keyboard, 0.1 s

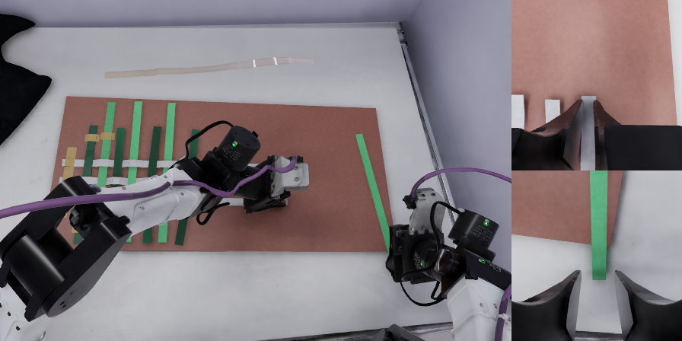R 363 810 175, -8 89 45, 99 1 16, 35. L 141 817 293, 86 52 2, 3 -2 -100, 14. Camera 847, 10 91 39, 99 -11 0

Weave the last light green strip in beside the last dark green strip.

R> f4 L> x6
